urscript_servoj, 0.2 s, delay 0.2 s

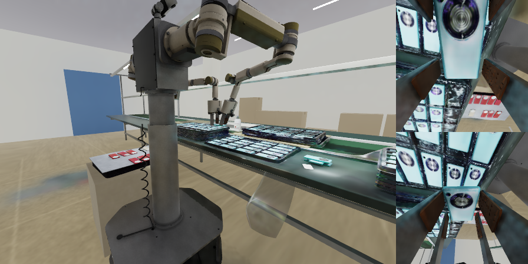R joints -11 75 -86 -89 -70 -36, 458 -33 151, -9 33 -94, -97 -25 0, 54. L joints 12 87 -83 -79 88 -4, 440 36 144, 0 0 -100, -97 -25 0, 67. Camera -371 -762 283, 62 76 -18, 78 -63 0
servoj([-0.1971, 1.3010, -1.4948, -1.5477, -1.2206, -0.6362]) # right
rq_move(91) # right
servoj([0.2025, 1.5151, -1.4423, -1.3769, 1.5333, -0.0719]) # left
rq_move(53) # left

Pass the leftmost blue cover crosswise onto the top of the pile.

rq_move(115) # right
servoj([0.1644, 1.5115, -1.4541, -1.4109, 1.5357, -0.0817]) # left
rq_move(57) # left
